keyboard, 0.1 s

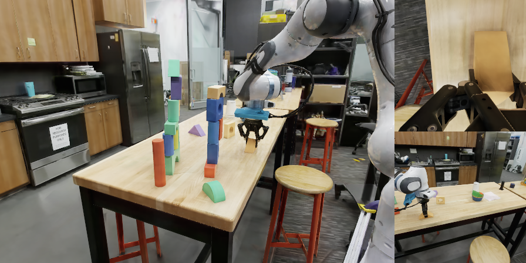R 246 370 1014, 0 100 0, -90 0 44, 38. Camera 394, 0 29 96, 100 0 0

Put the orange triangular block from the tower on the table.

> z39
